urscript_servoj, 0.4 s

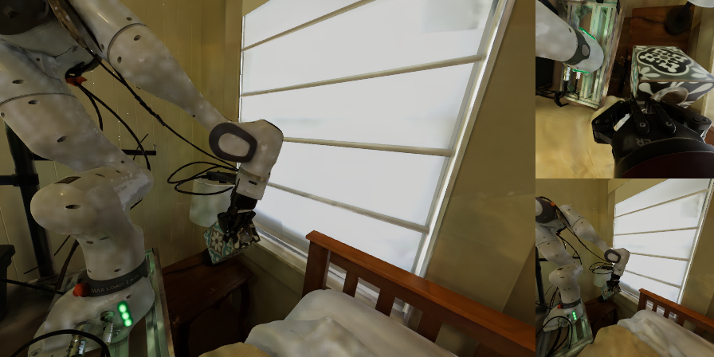R joints -27 -30 4 -159 7 113 50, 259 -87 158, -23 19 -95, 95 26 -17, 19. Camera 57 -511 450, 60 77 -22, 80 -60 8
servoj([-0.4649, -0.5224, 0.0675, -2.7804, 0.1144, 1.9794, 0.8729])
rq_move(199)

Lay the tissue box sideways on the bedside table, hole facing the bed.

servoj([-0.3999, -0.4416, 0.0355, -2.8627, 0.2704, 2.0805, 0.7933])
rq_move(255)
